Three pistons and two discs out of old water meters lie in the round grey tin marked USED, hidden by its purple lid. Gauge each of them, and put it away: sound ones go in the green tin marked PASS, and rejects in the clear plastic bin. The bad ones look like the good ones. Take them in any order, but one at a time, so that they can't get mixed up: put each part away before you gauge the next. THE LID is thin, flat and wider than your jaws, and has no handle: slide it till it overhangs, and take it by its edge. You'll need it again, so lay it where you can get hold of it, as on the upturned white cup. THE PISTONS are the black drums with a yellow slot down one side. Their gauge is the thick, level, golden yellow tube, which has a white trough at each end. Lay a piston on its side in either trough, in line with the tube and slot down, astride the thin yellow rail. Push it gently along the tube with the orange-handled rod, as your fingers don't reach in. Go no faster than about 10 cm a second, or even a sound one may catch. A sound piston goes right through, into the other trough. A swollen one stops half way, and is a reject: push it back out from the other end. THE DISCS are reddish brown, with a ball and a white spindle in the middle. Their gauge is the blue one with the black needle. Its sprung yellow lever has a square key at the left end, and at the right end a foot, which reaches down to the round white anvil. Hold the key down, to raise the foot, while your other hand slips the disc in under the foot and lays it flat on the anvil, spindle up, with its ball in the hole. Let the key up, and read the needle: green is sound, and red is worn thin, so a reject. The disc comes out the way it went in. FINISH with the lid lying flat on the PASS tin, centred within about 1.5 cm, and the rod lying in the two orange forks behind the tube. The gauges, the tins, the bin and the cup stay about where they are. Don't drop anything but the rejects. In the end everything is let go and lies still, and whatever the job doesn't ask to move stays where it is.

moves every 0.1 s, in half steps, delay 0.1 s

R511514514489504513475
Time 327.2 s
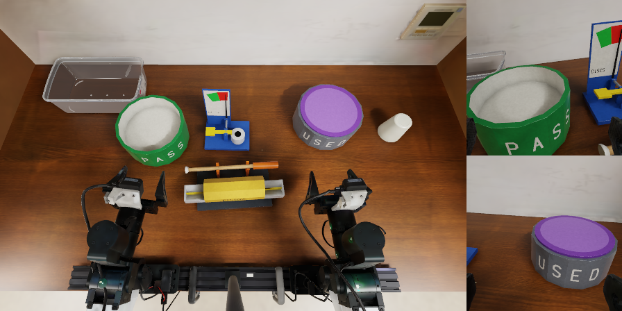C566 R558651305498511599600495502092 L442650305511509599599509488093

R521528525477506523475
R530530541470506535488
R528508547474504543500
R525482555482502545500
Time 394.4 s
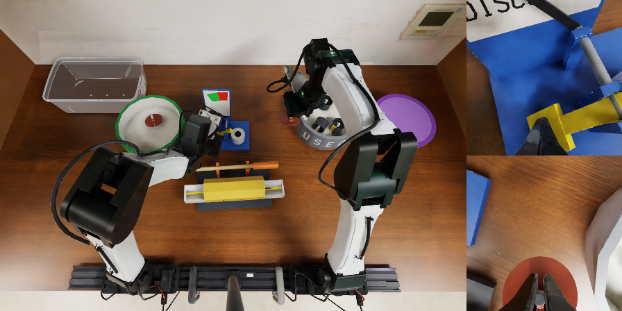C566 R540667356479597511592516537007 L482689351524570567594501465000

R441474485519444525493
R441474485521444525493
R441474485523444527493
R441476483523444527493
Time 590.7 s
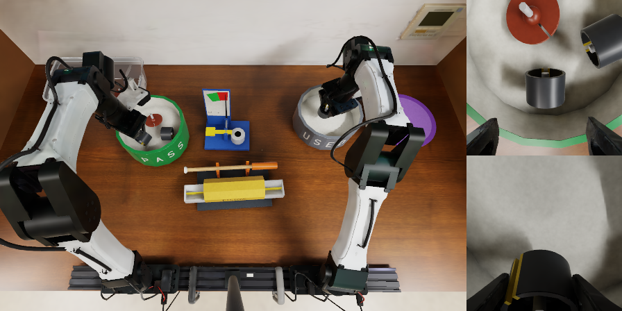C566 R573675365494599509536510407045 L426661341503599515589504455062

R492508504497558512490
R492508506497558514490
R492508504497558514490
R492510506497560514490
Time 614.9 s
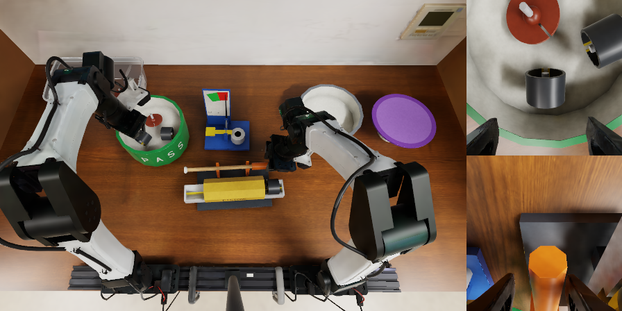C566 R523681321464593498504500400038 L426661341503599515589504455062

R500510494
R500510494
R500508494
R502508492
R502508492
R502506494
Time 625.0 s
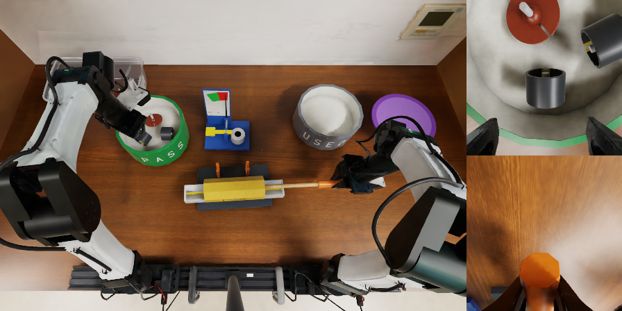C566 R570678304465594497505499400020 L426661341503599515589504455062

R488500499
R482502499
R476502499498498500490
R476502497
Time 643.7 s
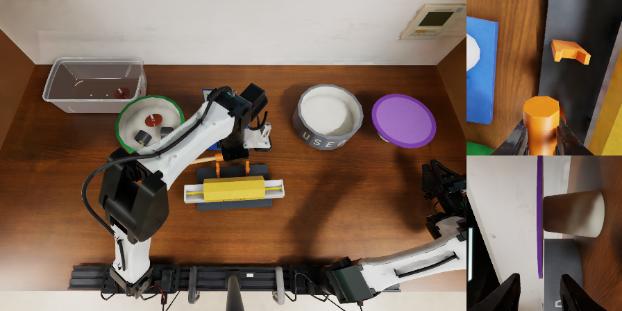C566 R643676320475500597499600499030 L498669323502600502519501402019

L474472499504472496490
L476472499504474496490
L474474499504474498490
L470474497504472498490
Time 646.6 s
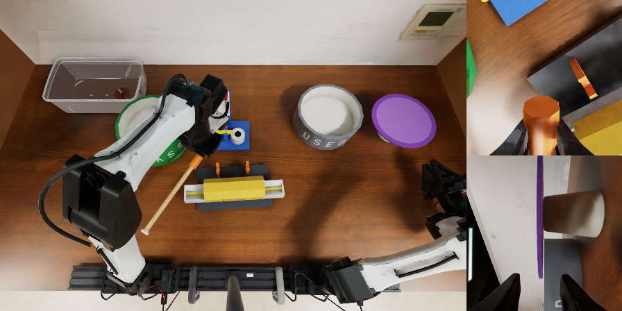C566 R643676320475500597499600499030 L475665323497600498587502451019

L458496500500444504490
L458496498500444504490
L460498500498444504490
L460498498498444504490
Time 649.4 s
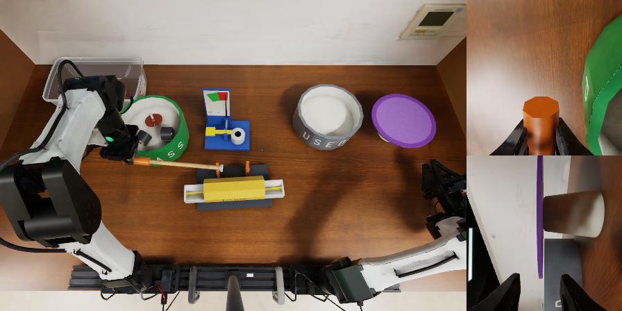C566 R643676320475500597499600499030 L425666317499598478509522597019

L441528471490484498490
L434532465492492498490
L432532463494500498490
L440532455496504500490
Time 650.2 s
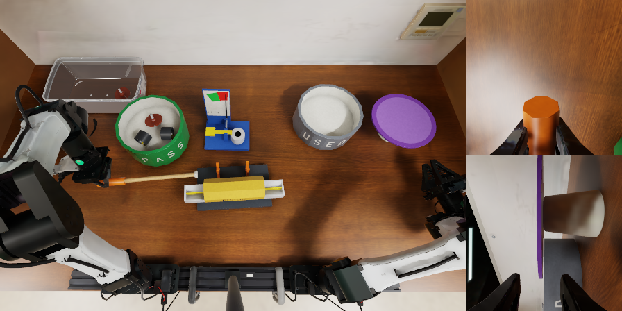C566 R643676320475500597499600499030 L407673303504596472494529596019

L495516472
L495514478
L495510486
L498510492502504504490
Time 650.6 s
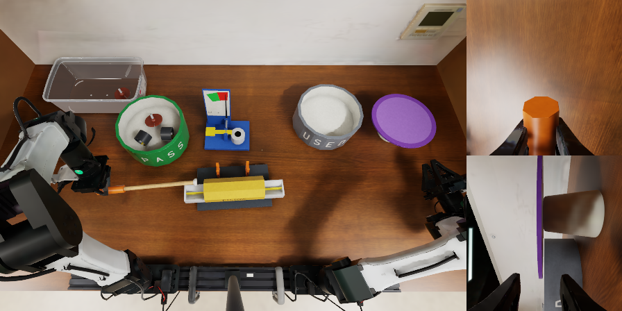C566 R643676320475500597499600499030 L407676298504596472494529596019

L502510494504504504490
L504510494
L506510492
L506510494
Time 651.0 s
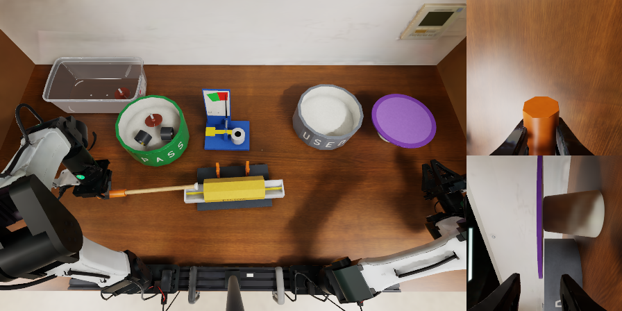C566 R643676320475500597499600499030 L408677296503596473494528596019

L502506500
L500504504
L498502506
L498502506
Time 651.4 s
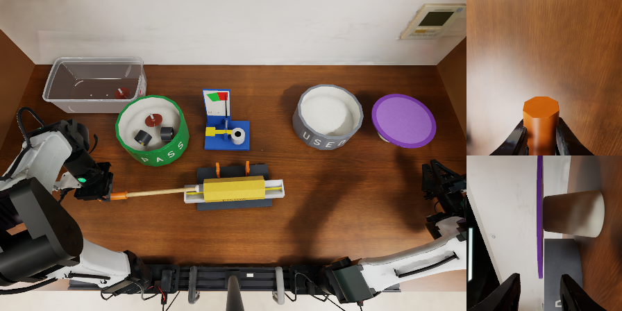C566 R643676320475500597499600499030 L408678294503596473494528596019

L496502506
L496504506
L498502504
hold
hold
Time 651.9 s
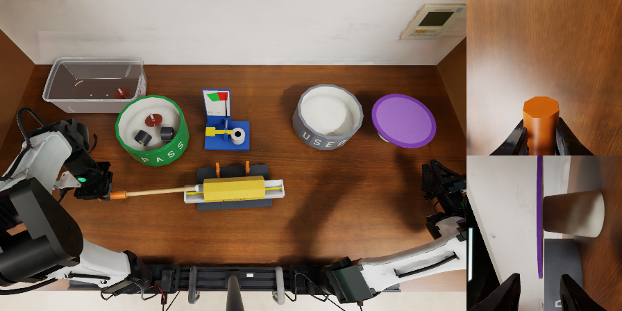C566 R643676320475500597499600499030 L408678295502596474493527596019

hold
L520502501
L538502502500500502490
L552500504
L552498506502494502490
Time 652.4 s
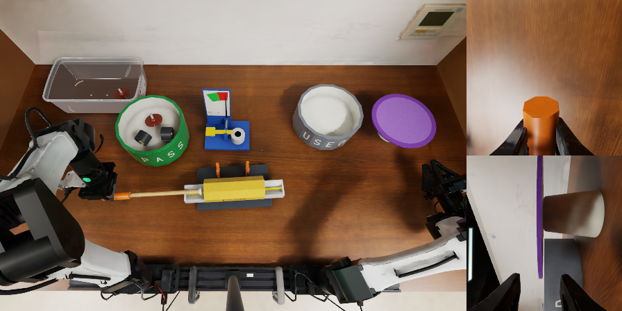C566 R643676320475500597499600499030 L410678294501596473496528596019

L552498506502492502490
L554498505502490500490
L556498505502490498490
L558500505502490496490
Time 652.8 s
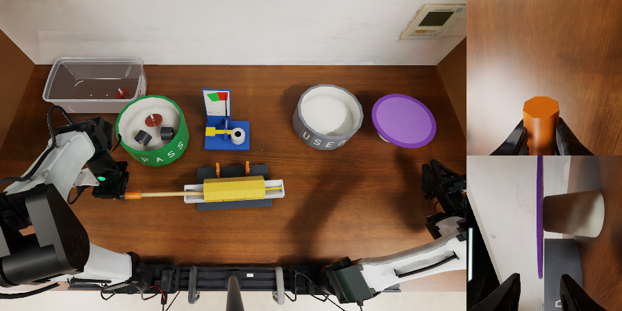C566 R643676320475500597499600499030 L419678295498596473497527596019

L556500503502492494490
L556500503502492494490
L550498504502492494490
L544498504502492494490
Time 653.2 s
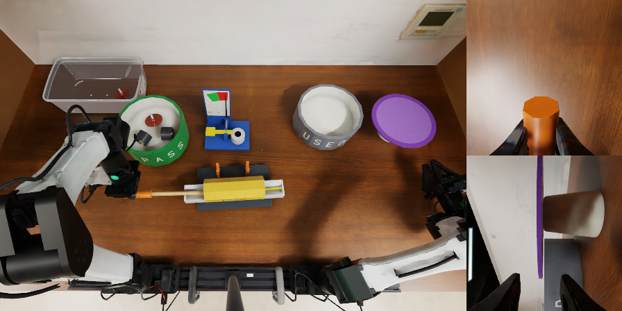C566 R643676320475500597499600499030 L426678296497596473497527596019

L540500502502490494490
L540500502502492494490
L540498500500492494490
L540498502500492496490
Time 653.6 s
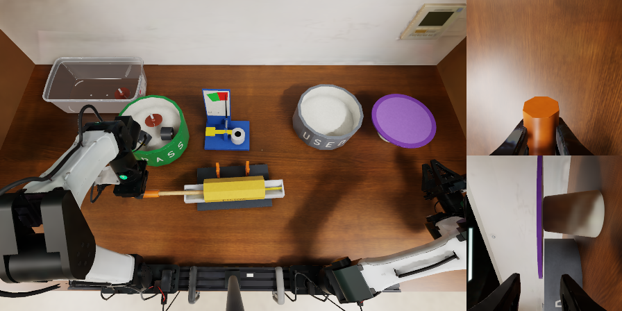C566 R643676320475500597499600499030 L431678296497596473497527596019

L542498504502490496490
L544498504502490496490
L550498504500490494490
L554498503500490494490
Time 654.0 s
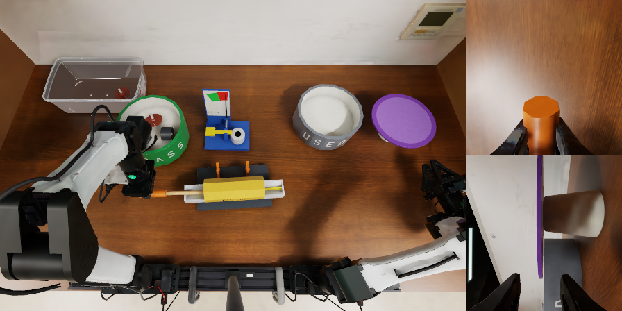C566 R643676320475500597499600499030 L437678296497596474497526596019

L556498507502490494490
L557498509502490494490
L558498509500490494490
L559498511500490494490
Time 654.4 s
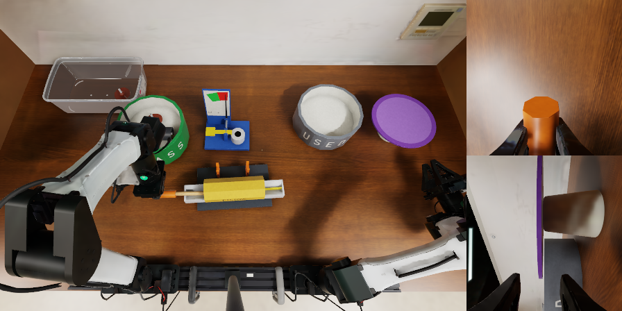C566 R643676320475500597499600499030 L443678296496596474497526596019

L545498512500490494490
L541500512498490494490
L541500512498492494490
L543502512498494494490
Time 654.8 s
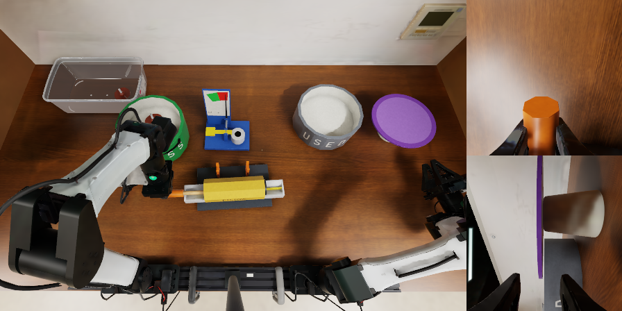C566 R643676320475500597499600499030 L448678296496597475496525597019

L535502512498492494490
L533502510498494494490
L533502510498496492490
L534502508496496492490
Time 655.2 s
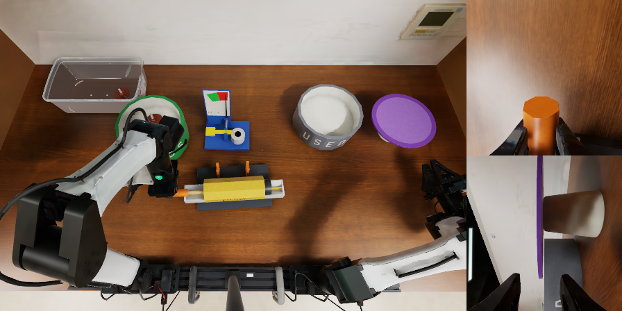C566 R643676320475500597499600499030 L452678296496597475496525597019

L535502510496496492490
L533502510496498492490
L526502509498496492490
L522502509498496494490
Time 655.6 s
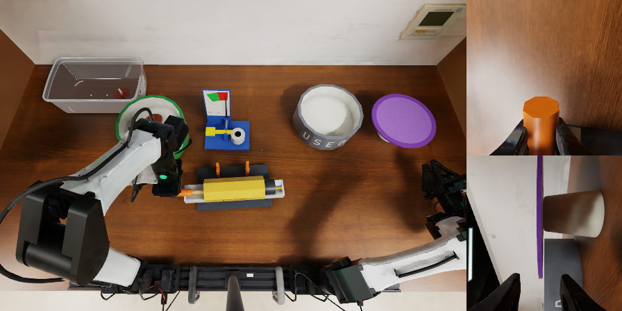C566 R643676320475500597499600499030 L455678296497597475497525597019

L518502507496496494490
L518502507496496494490
L518502509498496494490
L518502509498496494490
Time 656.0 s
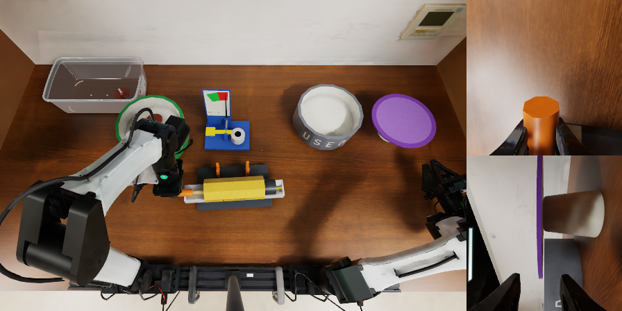C566 R643676320475500597499600499030 L455678297497597475497525597019

L514502505498496494490
L510502504
L506500502
hold
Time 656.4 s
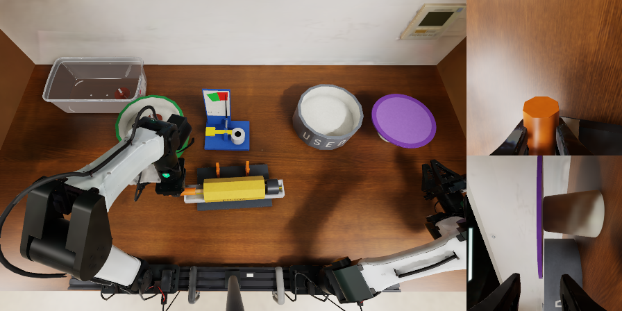C566 R643676320475500597499600499030 L457678297500597474496526596019

hold
hold
hold
L472500497500506500490
L446500495500510498490
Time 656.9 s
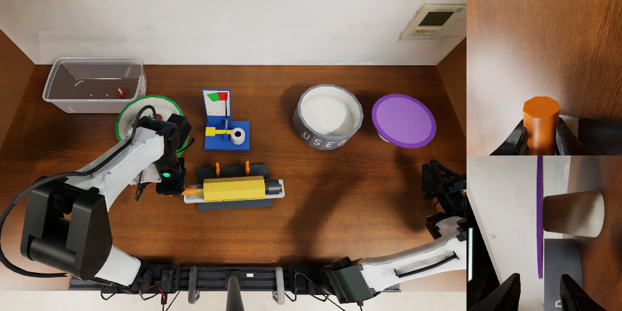C566 R643676320475500597499600499030 L457678297500597474496526596019

L422502494500510500490
L407502488500508500490
L411498486502508502490
L415494486504508504490
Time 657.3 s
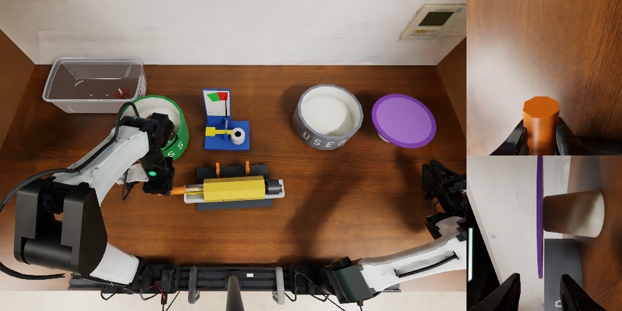C566 R643676320475500597499600499030 L450679298503596472496528596019

L425494485502508506490
L429496485502510506490
L429496485502510506490
L429496483500510506490
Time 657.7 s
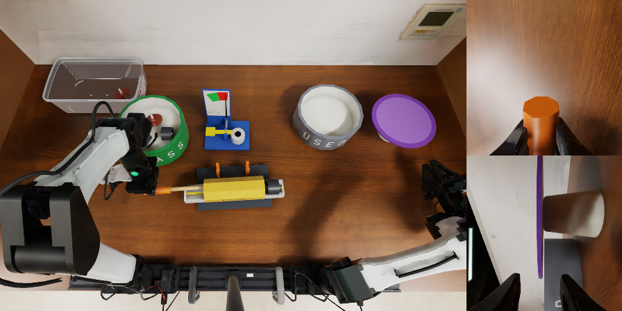C566 R643676320475500597499600499030 L439679298504596473496527596019

L425496483502510506490
L423496482502512504490
L413496482500510506490
L407494482500510506490
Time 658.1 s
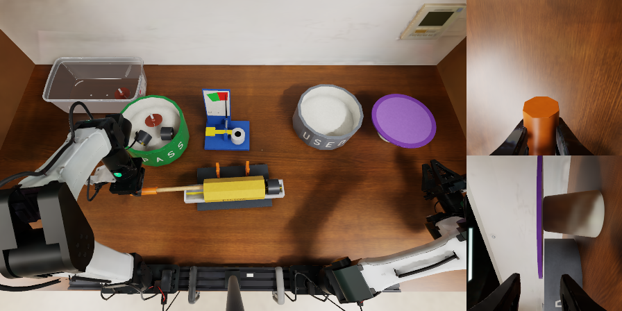C566 R643676320475500597499600499030 L428679298504596474497526596019

L407494484500510506490
L415494490500510506490
L426496493500512506490
L448500492498510506490
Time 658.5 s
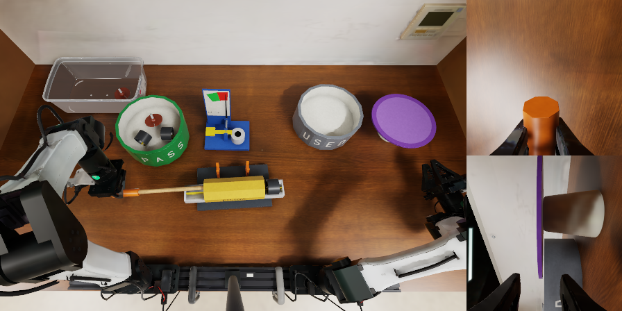C566 R643676320475500597499600499030 L416678297504597475497525597019

L455498490498508506490
L458498492498506506490
L456496494498504508490
L460498494498504508490
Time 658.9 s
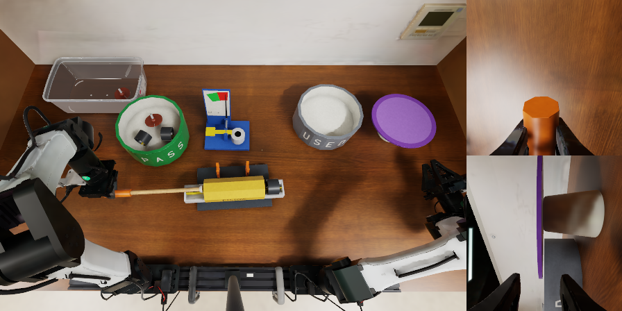C566 R643676320475500597499600499030 L411678296504597475498525597019

L462498494498504508490
L464498492496504506490
L464498492496504506490
L464498492496504506490
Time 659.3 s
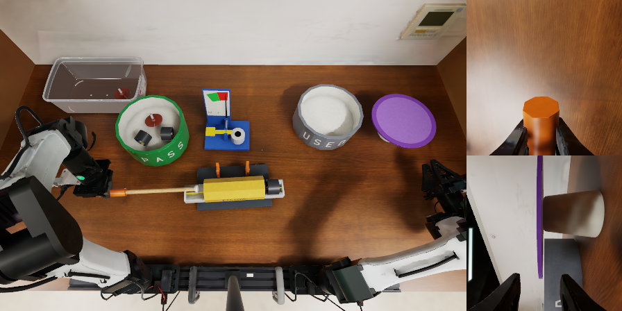C566 R643676320475500597499600499030 L407678297503597476498524597019

L470498491496504506490
L475498489496504506490
L481498489496502506490
L481498489496502506490
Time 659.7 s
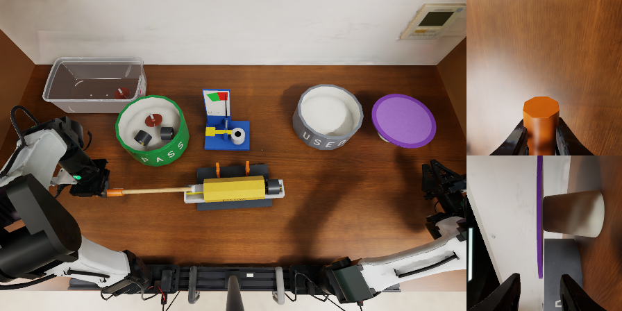C566 R643676320475500597499600499030 L406678297503597476499524597019

L481498489496502506490
L481498489496502506490
L486498491498502506490
L492498494
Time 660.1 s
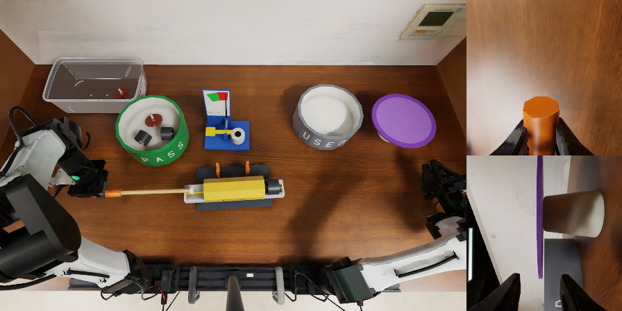C566 R643676320475500597499600499030 L404678296502597475499525597019

L496498496
hold
hold
L484490501500502500490
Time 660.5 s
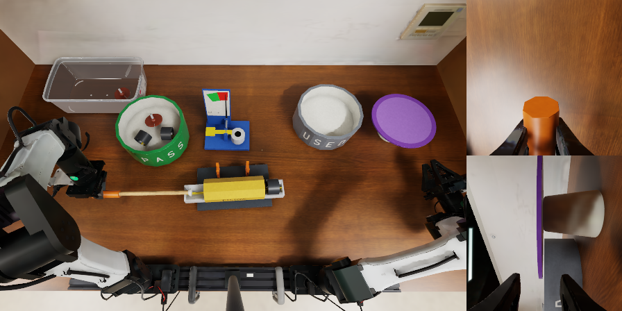C566 R643676320475500597499600499030 L403678296500597475499525597019

L466480504500506500490
L481470527504522498490
L510470544504538496490
L538474550502548492490
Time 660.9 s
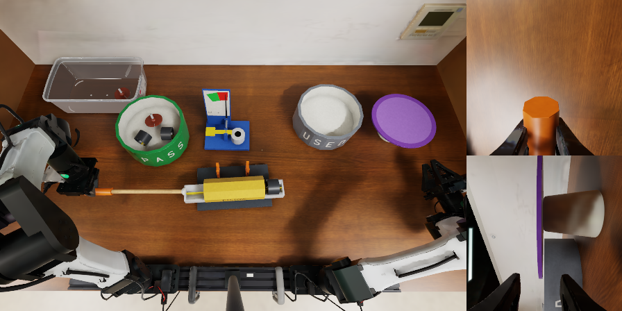C566 R643676320475500597499600499030 L399674298498597477503523597019

L553474556502554490490
L559476553502554490490
L564478551502554490490
L570480547502554490490
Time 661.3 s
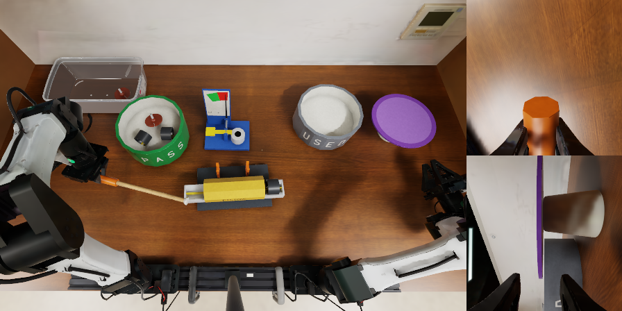C566 R643676320475500597499600499030 L405669306494598480529521593019

L574482545501554488490
L576484540501552488490
L580486538501554486490
L584486536499554486490
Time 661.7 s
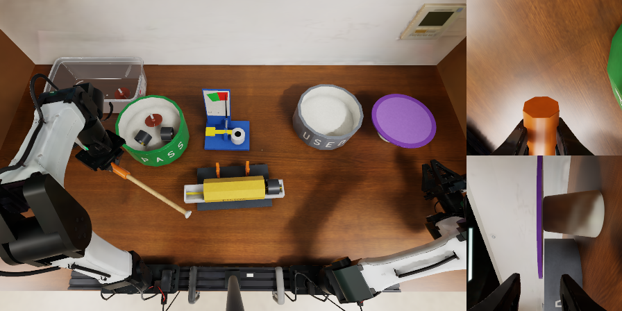C566 R643676320475500597499600499030 L415665313491598484555518582019

L586486534499554486490
L586488532499554488490
L587488530499554488490
L589490528499554488490
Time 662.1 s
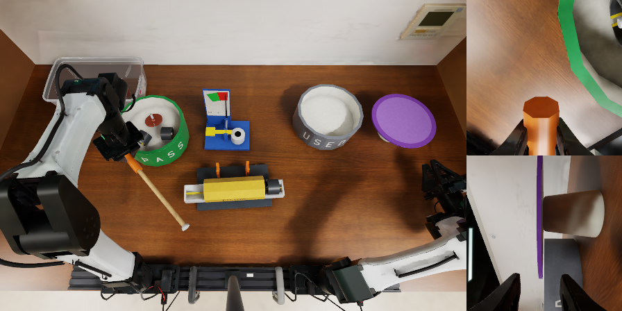C566 R643676320475500597499600499030 L425662318490599487574516566019

L589492526499554488490
L589494522497554488490
L591494520497554488490
L593494518497554488490
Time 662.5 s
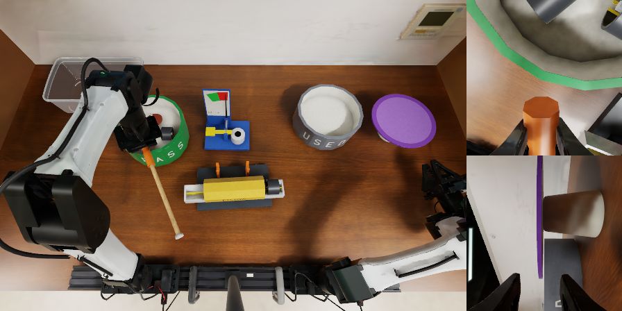C566 R643676320475500597499600499030 L438660323489599493591513540019

L593496514497556488490
L593496512497556488490
L593498510498556490490
L595500510496556490490
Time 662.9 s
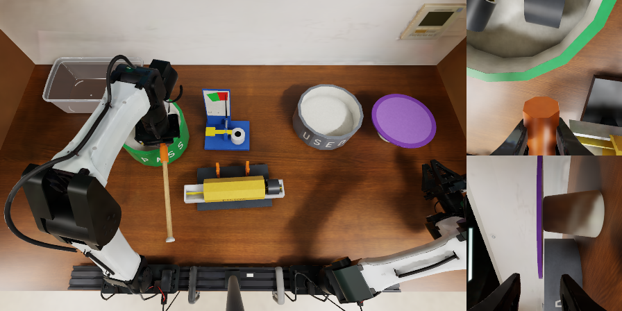C566 R643676320475500597499600499030 L451658326490599497599510513019

L594500508496556490490
L594502506496556490490
L594502502496556490490
L596504499496556490490
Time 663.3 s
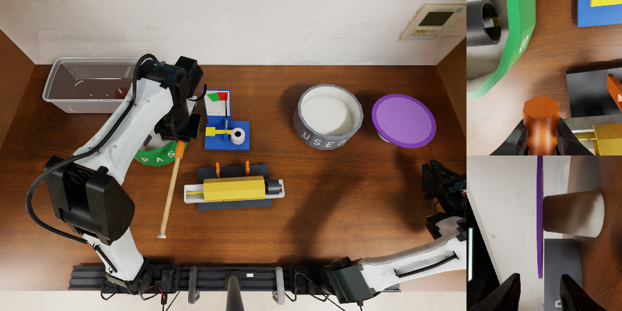C566 R643676320475500597499600499030 L464657329491600501598509485019

L596506497496556492490
L596508495496558492490
L596510494496558492490
L594512492496558492490
